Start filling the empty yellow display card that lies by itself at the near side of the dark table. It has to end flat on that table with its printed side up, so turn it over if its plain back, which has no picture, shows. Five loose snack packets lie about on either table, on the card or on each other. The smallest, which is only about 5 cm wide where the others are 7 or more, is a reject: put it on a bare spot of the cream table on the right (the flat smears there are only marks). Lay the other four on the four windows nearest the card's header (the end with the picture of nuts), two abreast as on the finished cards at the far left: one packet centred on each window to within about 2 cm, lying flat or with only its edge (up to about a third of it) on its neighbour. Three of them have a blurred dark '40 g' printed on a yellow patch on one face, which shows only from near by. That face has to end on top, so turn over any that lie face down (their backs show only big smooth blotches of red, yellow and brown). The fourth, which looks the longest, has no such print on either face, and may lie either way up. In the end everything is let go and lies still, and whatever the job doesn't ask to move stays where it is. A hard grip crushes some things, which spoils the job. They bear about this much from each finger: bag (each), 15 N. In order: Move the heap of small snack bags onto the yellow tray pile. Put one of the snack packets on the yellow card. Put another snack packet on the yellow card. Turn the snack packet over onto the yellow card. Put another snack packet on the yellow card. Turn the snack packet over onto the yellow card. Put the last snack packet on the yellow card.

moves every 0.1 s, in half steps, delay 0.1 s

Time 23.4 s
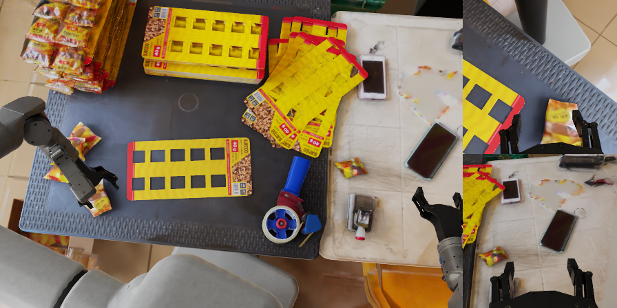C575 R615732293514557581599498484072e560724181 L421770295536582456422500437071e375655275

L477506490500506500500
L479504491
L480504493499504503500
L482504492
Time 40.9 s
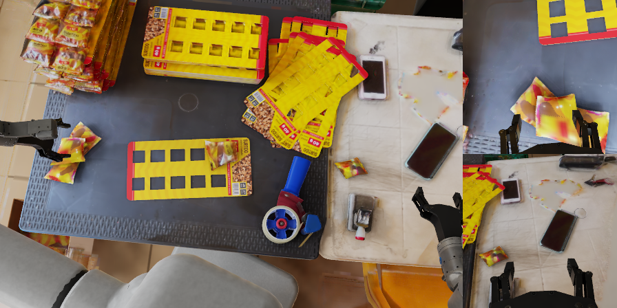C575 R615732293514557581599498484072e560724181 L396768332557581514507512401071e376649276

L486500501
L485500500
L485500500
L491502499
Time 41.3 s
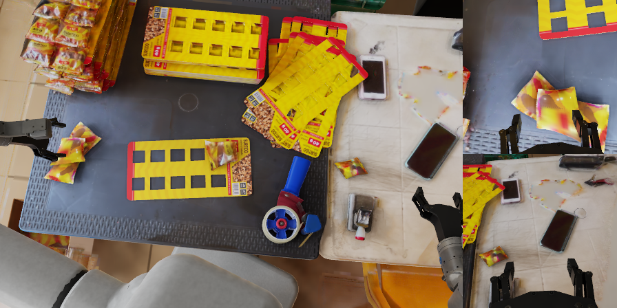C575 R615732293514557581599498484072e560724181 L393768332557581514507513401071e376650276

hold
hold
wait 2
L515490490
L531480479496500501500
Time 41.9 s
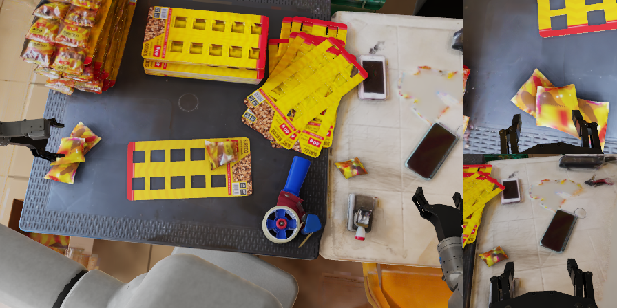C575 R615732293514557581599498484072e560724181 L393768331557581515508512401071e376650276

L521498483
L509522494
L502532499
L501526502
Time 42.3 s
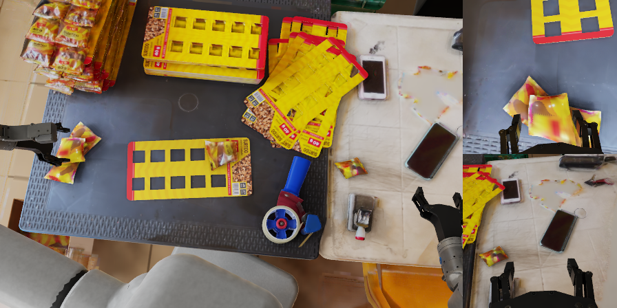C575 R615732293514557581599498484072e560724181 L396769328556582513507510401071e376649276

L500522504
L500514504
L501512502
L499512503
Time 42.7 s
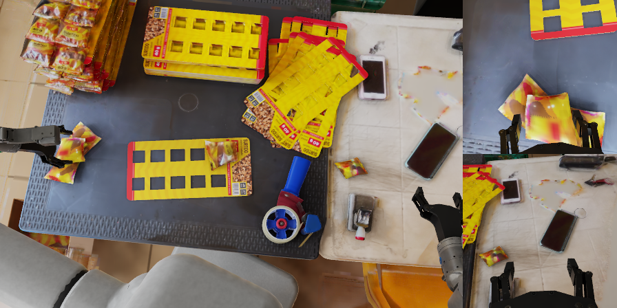C575 R615732293514557581599498484072e560724181 L396773328556582513507510401071e375653277

L501514502
L501514504
L501512504
L500506504502500499495
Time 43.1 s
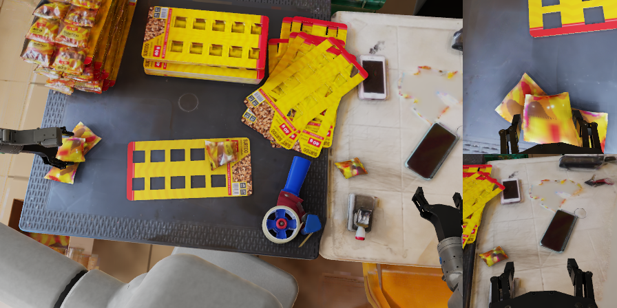C575 R615732293514557581599498484072e560724181 L396776328556582513507510401071e375655277

L500500504502500499495
L501500502500500500492
L501500502500500500492
L501500502500500500492
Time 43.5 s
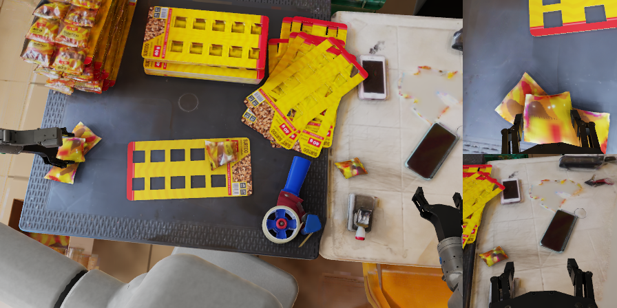C575 R615732293514557581599498484072e560724181 L396777329556582513507511401064e375656277

L501498502500500500492
L501498502500500500492
L501498502500500500495
L501500502500500500506
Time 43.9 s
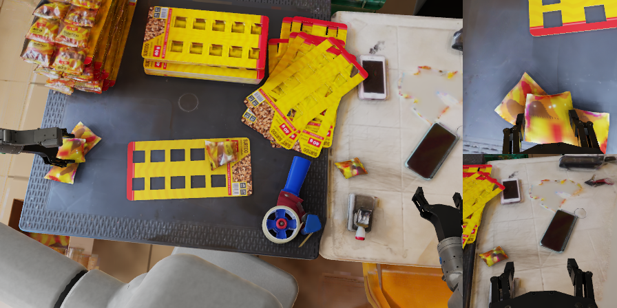C575 R615732293514557581599498484072e560724181 L396777329556582513507510401061e375656277

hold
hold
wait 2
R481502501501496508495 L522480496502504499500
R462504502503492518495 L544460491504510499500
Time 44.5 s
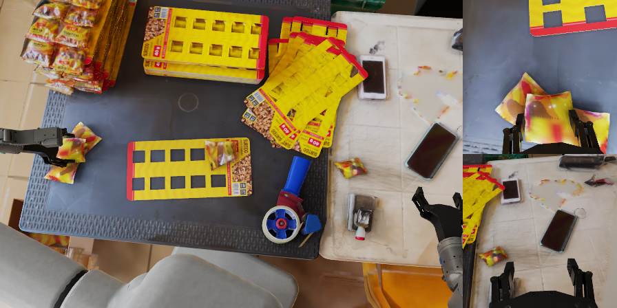C575 R614732293513557581599499485072e560724181 L397776328557582513507511401061e375655277

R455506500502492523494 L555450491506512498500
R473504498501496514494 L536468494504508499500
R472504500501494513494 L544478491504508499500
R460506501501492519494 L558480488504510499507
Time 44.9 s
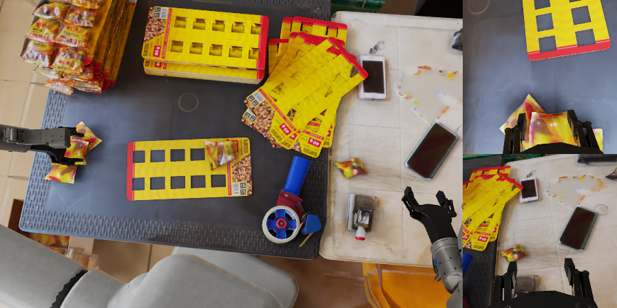C575 R606732293502557582599511490064e559724181 L406769327558581511501513401057e376648276

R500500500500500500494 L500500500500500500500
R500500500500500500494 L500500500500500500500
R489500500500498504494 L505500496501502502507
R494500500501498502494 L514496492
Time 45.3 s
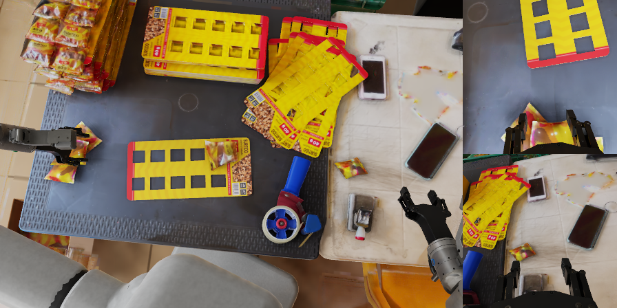C575 R604733293498557582598516492056e559724181 L409768326558580511499514401055e376646276

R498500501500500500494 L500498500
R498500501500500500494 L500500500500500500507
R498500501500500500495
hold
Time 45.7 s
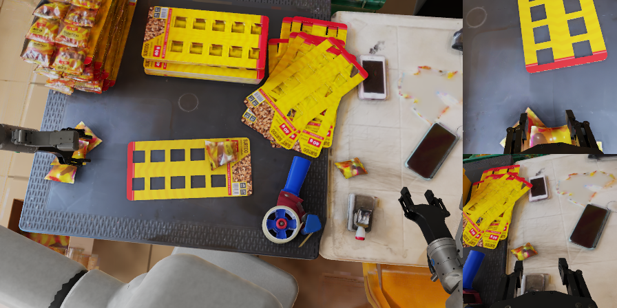C575 R603733293497557582598516492048e559724181 L410768326559580511499514401052e376646276

L498500501500500500507
hold
hold
L502500499500500500507
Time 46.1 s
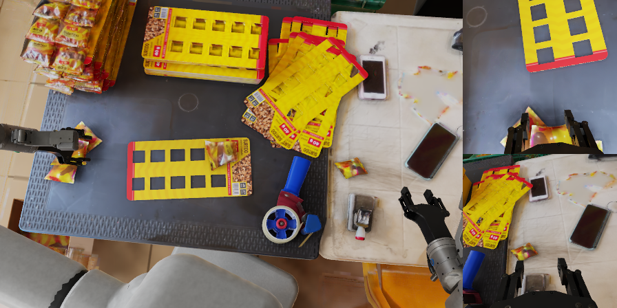C575 R603733293497557582598516492046e559724181 L410768326558580511499514401049e376646276

hold
hold
L500500500500500500507
hold
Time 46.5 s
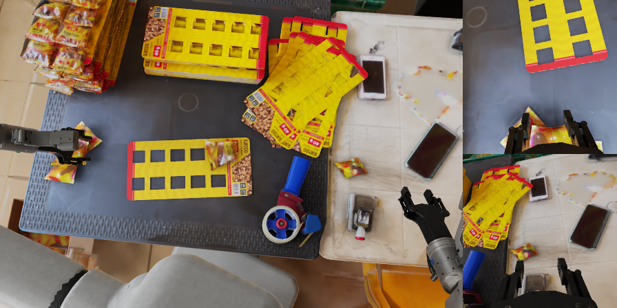C575 R603733293497557582598516492046e559724181 L410768326559580511499514401047e376646276

hold
L500500500500500500507
hold
hold
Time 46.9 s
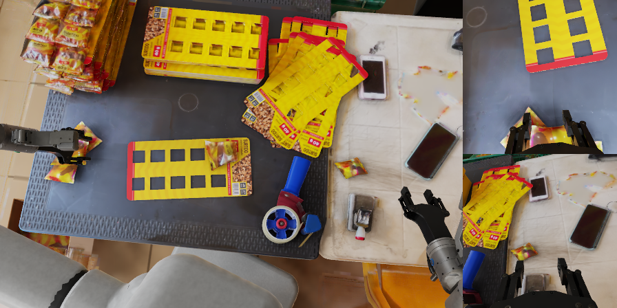C575 R603733293497557582598516492046e559724181 L410768326559580511499514401044e376646276

L500500500500500500507
hold
hold
hold
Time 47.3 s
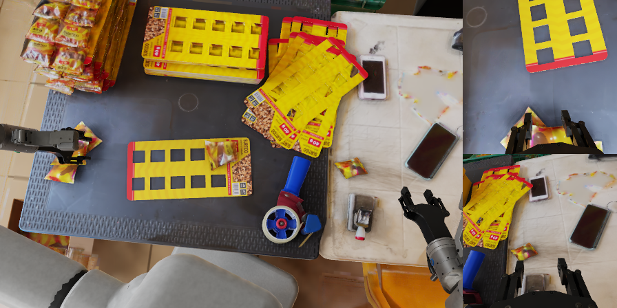C575 R603733293497557582598516492046e559724181 L410768326559580511499514401041e376646276

hold
L475494501493496492531
L454488503488492485531
L445492507489490489521
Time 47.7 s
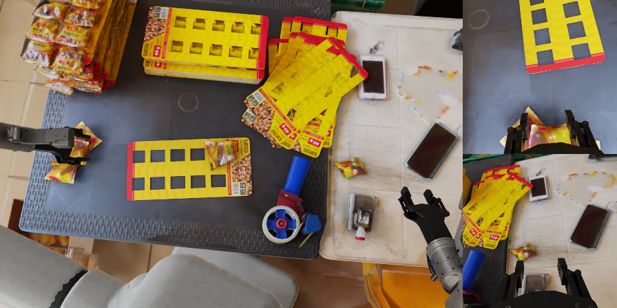C575 R603733293497557582598516492046e559724181 L408766327562578509501511401059e376647276

L454500503491492493505
L464504501493494494500
L470504501493496494500
L476504499494496496500
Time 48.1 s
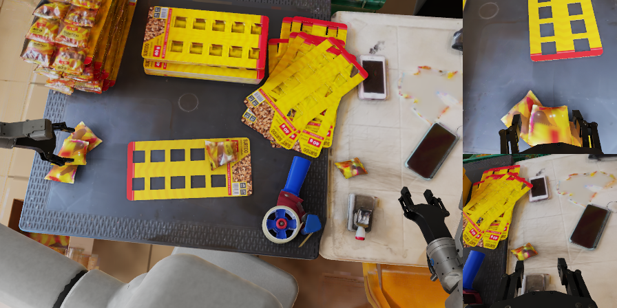C575 R603733293497557582598516492046e559724181 L400765327567574508506505400071e375652277

L479502502497496497500
L483502500496498495500
L484504498
L486502501499498496500
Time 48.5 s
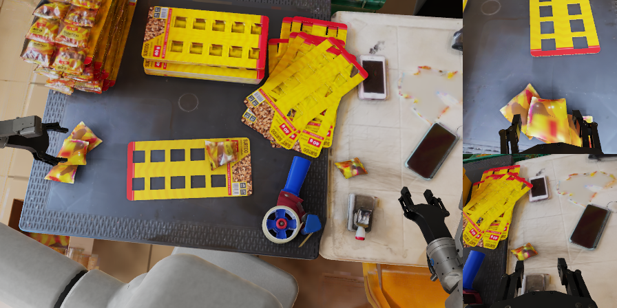C575 R603733293497557582598516492046e559724181 L396765328569572507508501400071e375656277

L486500501497496497500
L489504500
L495502498
hold
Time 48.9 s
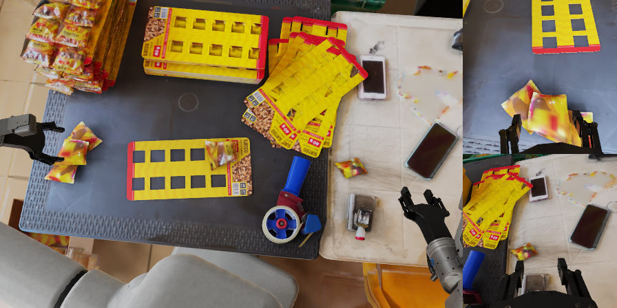C575 R603733293497557582598516492046e559724181 L394765328570571507510500400071e375658277

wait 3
L514506499510512498500
L530508499521526498500
L524520501513516499500
L511526506
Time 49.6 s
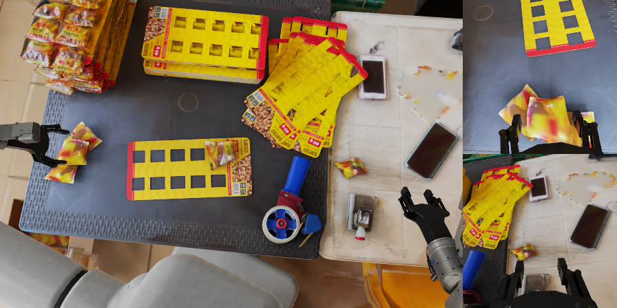C575 R603733293497557582598516492046e559724181 L397767327571571505500507400071e376660277

L503532503
L501526504
L502520506
L501514504
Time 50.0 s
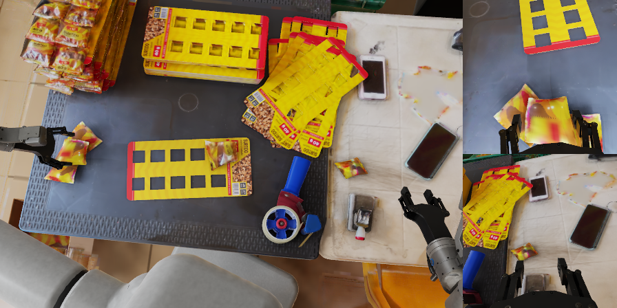C575 R603733293497557582598516492046e559724181 L398773327571570505499508400071e376665277

L501512504
L501512504
L503512503
L501512504
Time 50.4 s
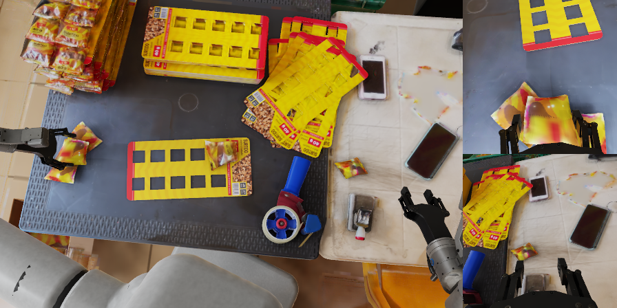C575 R603733293497557582598516492046e559724181 L398776327571570505499508400071e377668278

L501512504
L501506504502502499495
L501502504502502499495
L501500504502500499492
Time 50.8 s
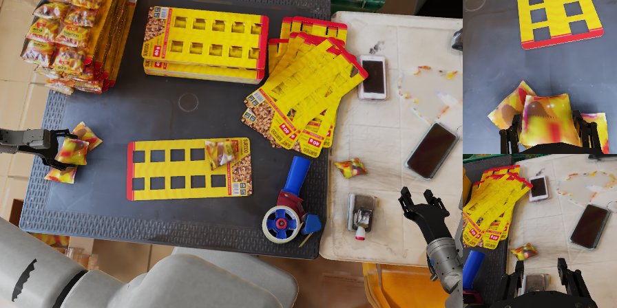C575 R603733293497557582598516492046e559724181 L398778327571570505499508400069e377670278

L501498504500500500492
L501498502500500500492
L501500502500500500492
L501500502500500500492
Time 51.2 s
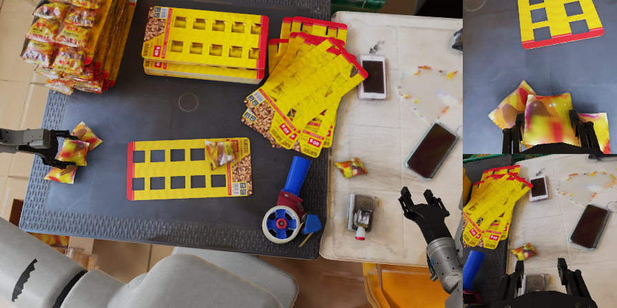C575 R603733293497557582598516492046e559724181 L398778327571570505499508400062e377671278

L501498502500500500495
L501500502500500500506
hold
hold
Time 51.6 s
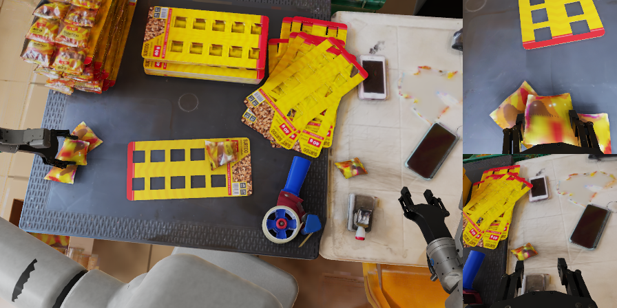C575 R603733293497557582598516492046e559724181 L398777328571570505499508400061e377671278

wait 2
L500496500
L500492500
L500484500
L500480500
L497476499
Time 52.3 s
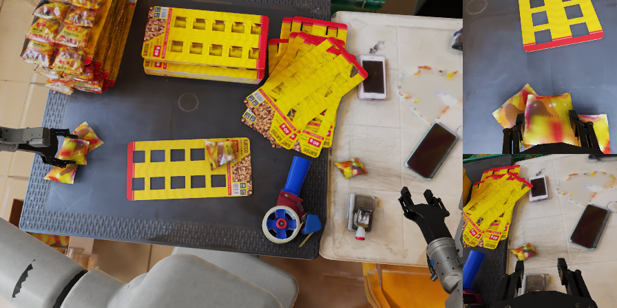C575 R603733293497557582598516492046e559724181 L398775328571570505499509400061e377669278

L497474499
L497484499
L499494496
hold
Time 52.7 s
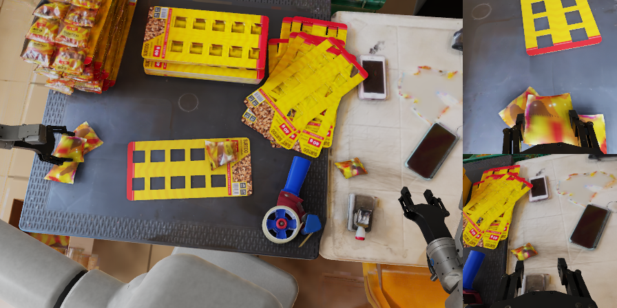C575 R603733293497557582598516492046e559724181 L398771328571570505499509400061e376665278

hold
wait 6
R486500503500496504500 L513494501502502499500
R473502508500494511500 L526486501504504499500
R452502515500490517500 L547476499504508499500
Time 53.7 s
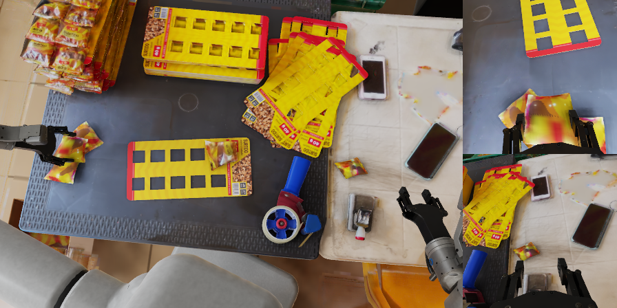C575 R601733294495557582598519494046e559724182 L400771328571570505498509400061e376663277

R439502520499486520500 L560468500506510498500
R460502513501492513500 L543474505505506496500
R462502513501492513500 L544480502505506496500
R446502517501488519500 L558478501506508498500
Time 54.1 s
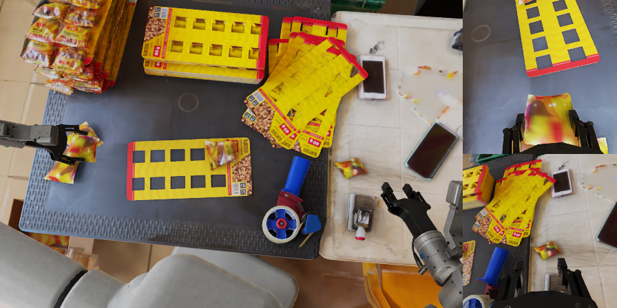C575 R592734296483556581596529500046e559725183 L408766327572569504494512401061e375657277

R435502521500486522500 L574472503507510495500
R460502513501492513500 L549480504505506496500
R458500514501490513500 L548482503505506496500
R444502516499488520500 L558478501506508498500
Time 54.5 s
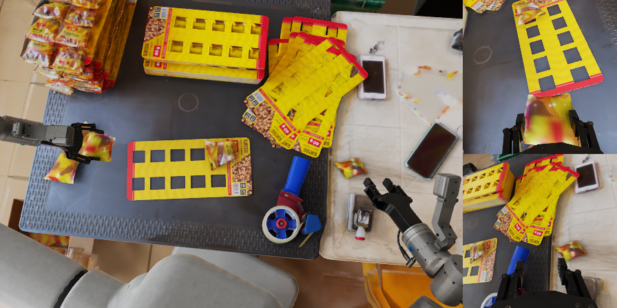C575 R581734299470553579591540507046e558725186 L420763327574567502489515402061e375654277

R433502520500486522500 L574470503507510495500
R458500514501492513500e508498503 L546480503506508498500
R458500514501492513500e510498505 L546480503506506498500
R448506514498488518500 L559478503507508497500
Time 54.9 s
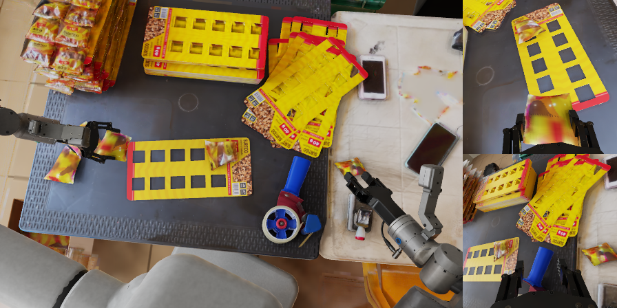C575 R571734303458548577585551514046e558725188 L430759327575566501484519403061e375652276

R434506519498484522500 L574472503509510494500
R460502513499490513500 L547480505505506496500
R460500513501492513500 L546480503505508496500
R445500517501488519500 L559478503506508498500
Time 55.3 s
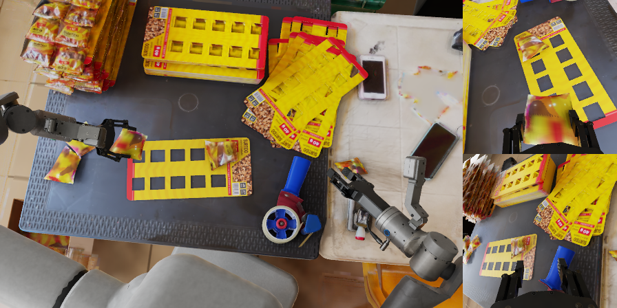C575 R561736305447544572577561520046e558726190 L441755327576564499480523405061e375651276

R433502520501486523500e503500518 L576472502507510495500
R460500513501492513500e509498507 L550480502507508495500
R461506511498492511500 L550480502507508495500
R448502516500488517500 L561478502506508498500
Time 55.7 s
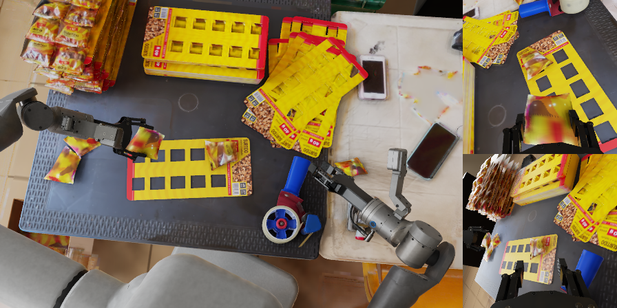C575 R550736308436536568567570525046e558726193 L452751327578563497475526407061e375653276

R434502519500486522500 L576470502507510495500
R460500513499490513500 L548480503505506496500
R458500514501490514500e510498515 L548480503505506496500
R446500517501488519500e509498518 L559478503507508497500
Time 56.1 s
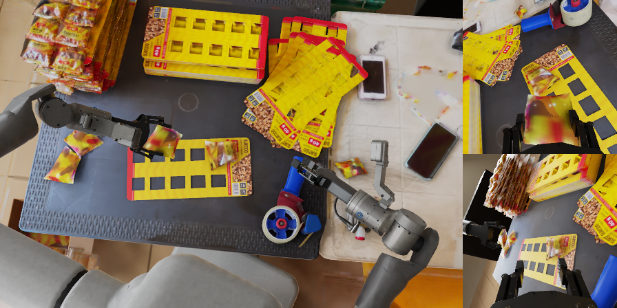C575 R539736311427528563556577530046e557726197 L463748326579562495471530409061e376656277

R437510516497486519500 L576470502509512494500
R462502513499492513500 L548480503506508498500
R458498514501492514500 L549478504507506495500
R446500517501488519500e510496526 L561476502507508497500
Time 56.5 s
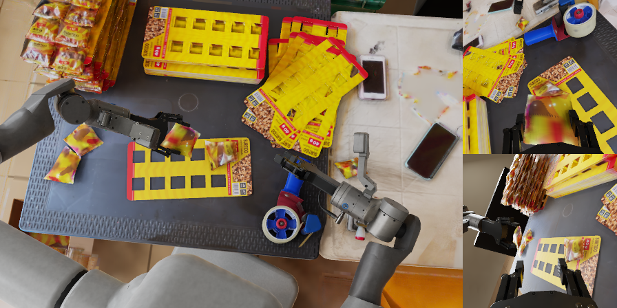C575 R529737314420519557544583534046e557726201 L474744327579561494467534412061e376661279

R438502518499486520500e514494531 L571472500507510495500
R464508512497492510500 L548476503505506496500
R470504512499494509500 L538482504505504496500
R468500511500492511500 L537484502506506498500
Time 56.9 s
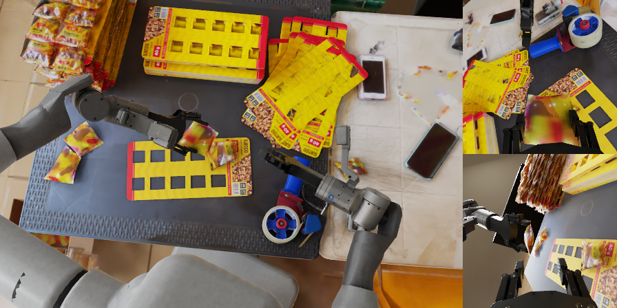C575 R519737317414510551532588536046e558725206 L485740326580559492464537414061e378667281

R469500510500492511500e516492519 L537484501506506498500
R476498509501494508500e521492515 L529484504504504499500
R483506505500496504500 L525488503e508526503
R487502505 L521488505504502499500e507524502
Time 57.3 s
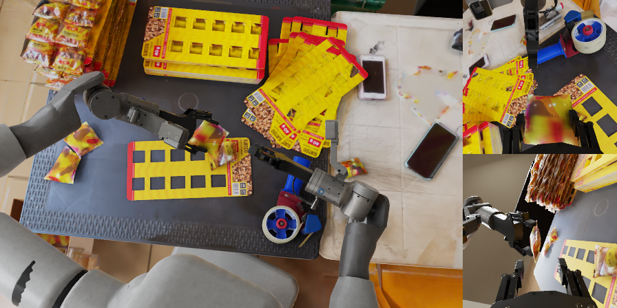C575 R513737319412504547524590538046e560724210 L491738326580559490461539416061e380671282

R489500504500498504500 L518492502
R489498504500496504500e518492512 L515494500502502499500
R489498504500496504500e520492512 L515494500501504497500
R491506504501496502500 L516492502
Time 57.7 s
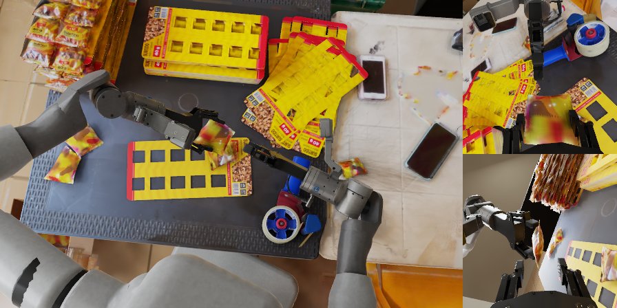C575 R510737319411501545520590538046e560723212 L494737326581558490460540417061e381674283

R493502505 L510494505
L504494505
L502496506
L501496504
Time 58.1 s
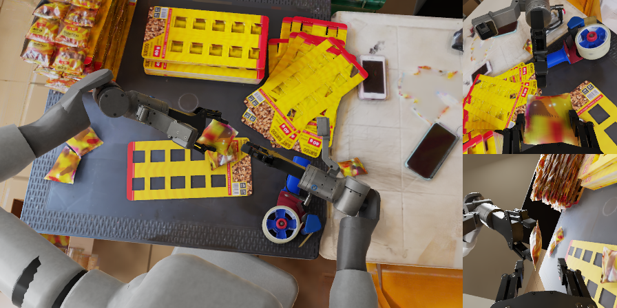C575 R509738320410500544519590538046e561723213 L496736326581558489460540418061e382676283

L501496504
L501498504
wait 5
R476498509
R457494517
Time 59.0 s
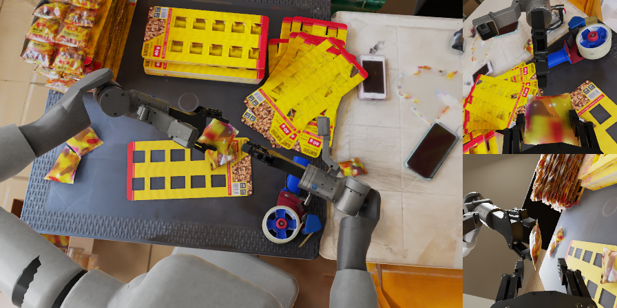C575 R509738320410500544519590538046e561723213 L496736326581558489460541418061e382676283

R462492513
R472496511500500500495
R473498513499500498495
R472498511500500500494e504496509
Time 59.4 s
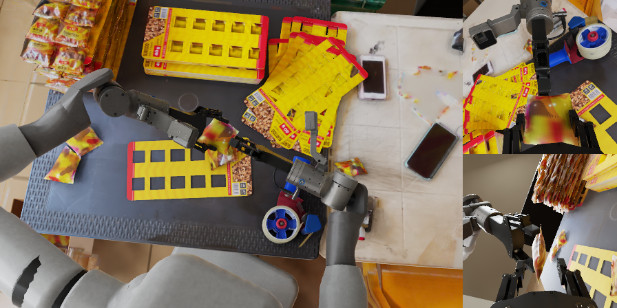C575 R502736323410500544518590538044e557723216 L496736326581558489460541418061e382676283

R480498508500500500494e511496506
R486506503499500496494
R489502504
R487498505
